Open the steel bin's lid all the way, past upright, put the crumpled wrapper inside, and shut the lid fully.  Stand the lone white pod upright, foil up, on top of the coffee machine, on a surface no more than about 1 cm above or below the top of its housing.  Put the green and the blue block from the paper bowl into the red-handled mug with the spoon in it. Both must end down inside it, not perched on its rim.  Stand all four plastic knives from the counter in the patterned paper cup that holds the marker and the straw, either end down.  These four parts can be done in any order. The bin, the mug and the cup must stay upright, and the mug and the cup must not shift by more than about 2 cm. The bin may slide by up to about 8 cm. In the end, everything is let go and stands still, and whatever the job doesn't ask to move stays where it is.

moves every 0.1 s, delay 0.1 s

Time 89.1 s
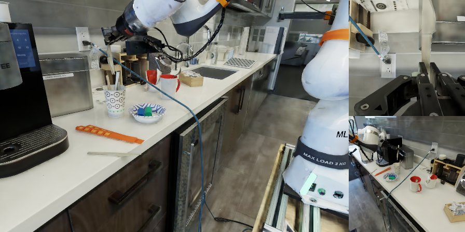C523 R440514445432542560434500425010e584442384

R500501503
R501502501
hold
hold
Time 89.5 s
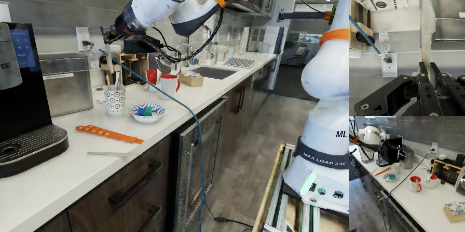C523 R440514446432542560434499425010e584442385

hold
hold
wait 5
R502503500
R503507499
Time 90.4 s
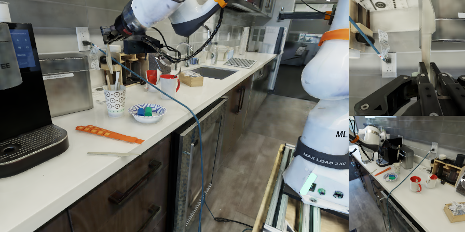C523 R440514445432542559434499425010e584443385

R504517498
R506527497
R507538496
R506546494
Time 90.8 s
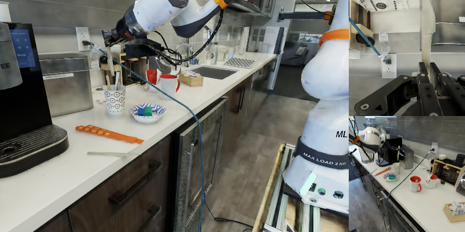C523 R441517445431542560435500424010e583443386

R506550493
R505552492
R505552492
R505551492
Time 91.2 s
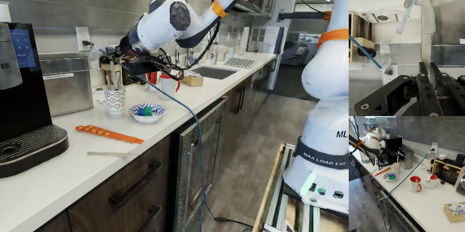C523 R444532444432542560434500425010e581444390

R505549492
R505547492
R505540492
R504535493
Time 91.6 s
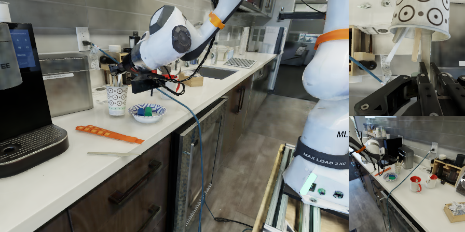C523 R445543443432542560434500425010e578446394

R503526494
R502519495
R501512496
R501508496
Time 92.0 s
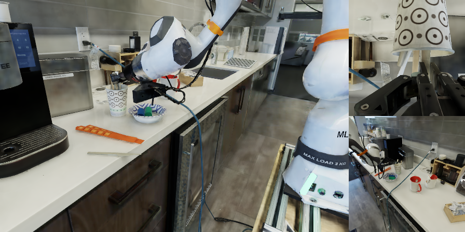C523 R446550442432542560434500425010e576448396

R501506496500500499517
R501505496500500499517
R501506496500500499516
R501506497500500499508
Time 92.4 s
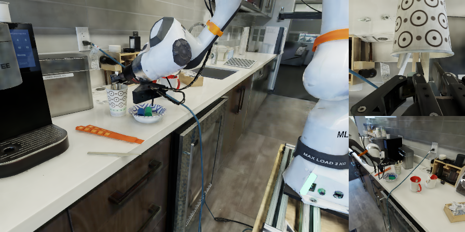C523 R446550442432542560434500425027e576448397

R501506497
R502505499
R502503500
R501501502
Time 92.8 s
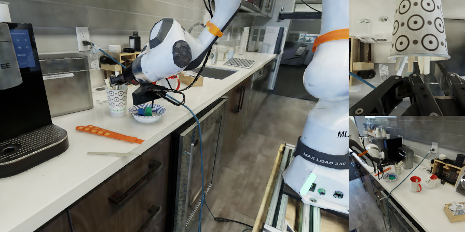C523 R446552441432542559434500425027e575448397

R501500502
hold
hold
hold
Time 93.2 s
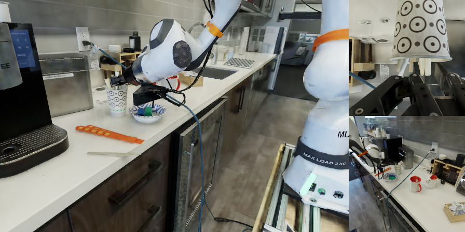C523 R446552441432542560434500425027e575448397

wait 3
R502496498
R505494496
R513485489
R521476482
R527470471498498497500
R532467462497496493500
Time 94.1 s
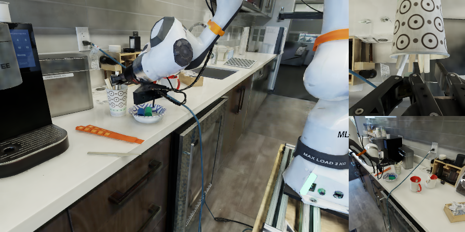C523 R448549438432543559434500425027e578446392

R529476455496493487500
R524487452495491481500
R517501454494489477500
R511507465495490481500
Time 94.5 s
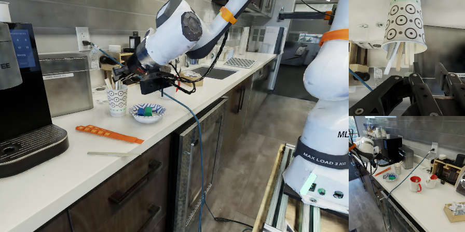C523 R453544427435555553438503421027e583442383

R506514468495490481500
R505515475495491484500
R503517471494490482500
R502516473495490484500
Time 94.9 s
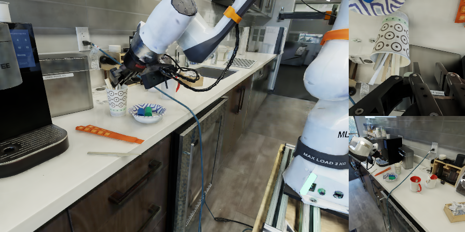C523 R454546418443569545446509417027e584442380

R500518468494489482500
R500517472494490485500
R500522466493489479500
R500526461492487474500
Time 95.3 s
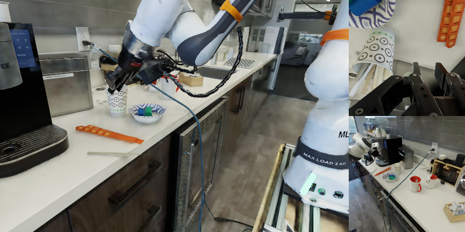C523 R454550410451580535455511411027e583442380

R498529453490485470500
R494528447488484469500
R490528447487483468500
R488528448486484468500
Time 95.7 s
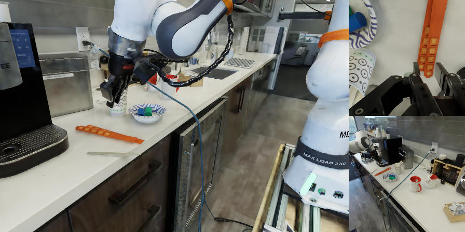C523 R456558395476595522472516405027e577445384

R486529449484484467500
R485530449483485467500
R485528452484486469500
R485525456485488472500
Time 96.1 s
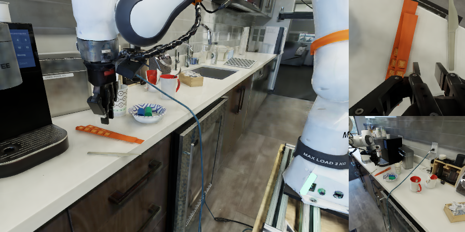C523 R455565380506599510492511401027e563455393

R486520468487491478500
R488514478490494483500
R490507490493497490500
R492500497495499494500
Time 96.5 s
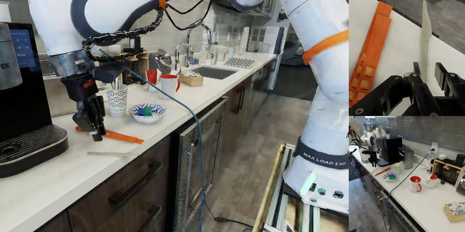C523 R453572370523597503501503400027e550467397

R494496501497500497500
R496494503
R497493502
R498494502
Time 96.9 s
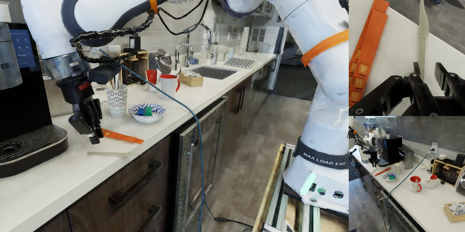C523 R452572370525597501501501400027e547470397

R498496501
R498498501
hold
hold
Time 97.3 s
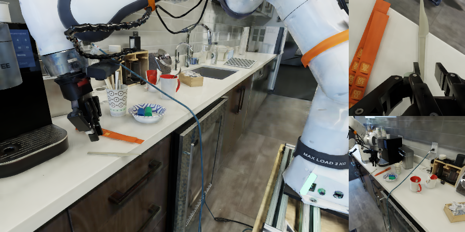C523 R452570370526597500501500400027e547470397

hold
hold
hold
hold
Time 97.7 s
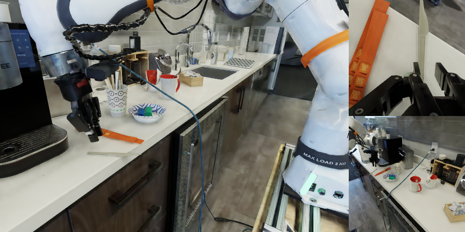C523 R452571370526597500501500400027e546471397

hold
R502504501
R503509501
R505519501
R508529500
R507533500
R504533500
